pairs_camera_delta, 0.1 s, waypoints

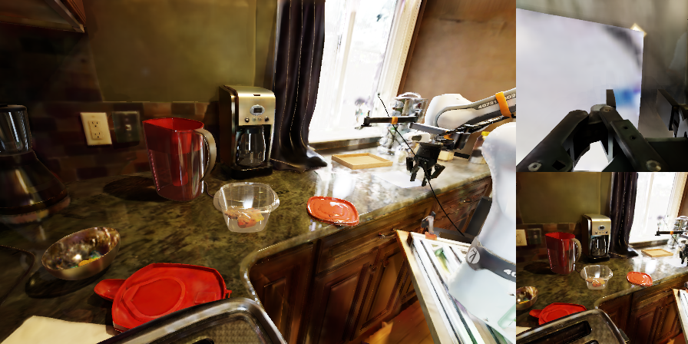R 675 39 904, -3 93 37, 36 35 -86, 41. Camera 362, 4 -93 -37

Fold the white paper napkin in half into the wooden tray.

position x=-5 y=+6 z=+2 rotation rx=-0.2 ry=-0.2 rz=+0.6 grip=-40
